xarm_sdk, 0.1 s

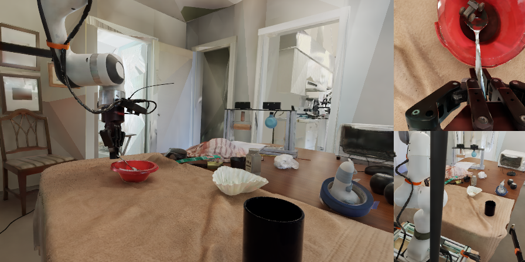R 442 320 78, -4 -18 -98, -73 -66 15, 13. Camera 181 -386 239, 67 74 -9, 74 -67 4
arm.set_servo_cartesian([441.7, 319.9, 78.3, 171.5, -6.2, -46.9])
arm.set_gripper_position(126)

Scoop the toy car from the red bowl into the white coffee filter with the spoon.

arm.set_servo_cartesian([445.4, 316.7, 76.1, 172.0, -8.4, -47.4])
arm.set_gripper_position(3)
